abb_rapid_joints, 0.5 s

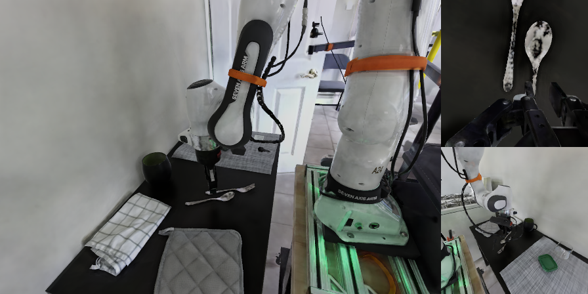R joints -24 8 23 -157 -8 163 -21, 385 10 62, -3 0 -100, -47 88 2, 21. Camera 176 502 556, 28 -80 -54, -95 -30 -4
MoveAbsJ [-24.4,8.1,23.5,-156.7,-8.3,162.9,-21.3], vmax, fine, tool0;
g_MoveTo 21.0;

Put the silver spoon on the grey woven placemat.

MoveAbsJ [-22.3,8.8,21.4,-156.7,-10.1,165.0,-19.0], vmax, fine, tool0;
g_MoveTo 21.6;
